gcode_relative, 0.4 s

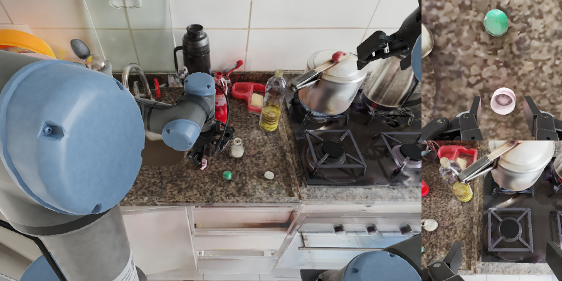R 379 -352 424, 47 2 -88, 1 -100 -2, 87. L 407 39 50, 0 0 -100, -87 50 0, 48. Camera -114 1 758, 65 1 -76, 1 -100 -1

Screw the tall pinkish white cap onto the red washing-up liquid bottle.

T2 G91 G1 X-0.2 Y0.1 Z-6.7 A0.0 B0.0 C0.0 S48.5
